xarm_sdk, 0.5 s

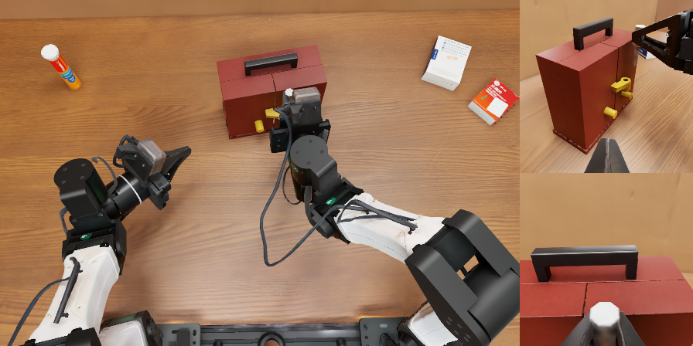R 417 -27 203, 98 15 -15, 15 -99 -2, 15. L 317 166 198, 65 -73 -20, -75 -66 2, 0. Camera 31 36 919, 32 -1 -95, -3 -100 0
right.set_servo_cartesian([417.2, -26.8, 203.0, -172.8, -81.6, 1.4])
right.set_gripper_position(132)
left.set_servo_cartesian([317.0, 165.9, 198.0, 174.9, -78.5, -43.4])
left.set_gripper_position(0)

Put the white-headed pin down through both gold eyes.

right.set_servo_cartesian([429.4, -21.9, 181.3, -180.8, -80.4, 10.0])
right.set_gripper_position(0)
left.set_servo_cartesian([316.9, 165.8, 198.0, 175.0, -78.6, -43.5])
